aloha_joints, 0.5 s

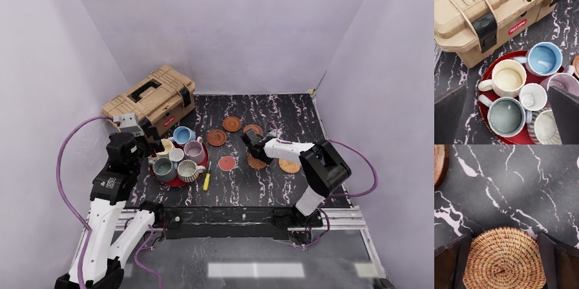R joints 35 99 53 -29 39 68, 311 -188 19, 53 -40 -75, -62 -78 -2, 75. L joints -12 38 57 -41 -20 -11, 235 304 287, 92 15 -36, 18 -98 5, 92. Camera -126 23 852, 51 2 -86, 0 -100 -3
[-0.209, 0.669, 0.987, -0.709, -0.346, -0.196, 1.00, 0.613, 1.736, 0.932, -0.508, 0.680, 1.194, 0.82]

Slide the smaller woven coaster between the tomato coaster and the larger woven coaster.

[-0.209, 0.669, 0.987, -0.709, -0.346, -0.196, 1.00, 0.626, 1.713, 0.929, -0.577, 0.656, 1.214, 0.82]
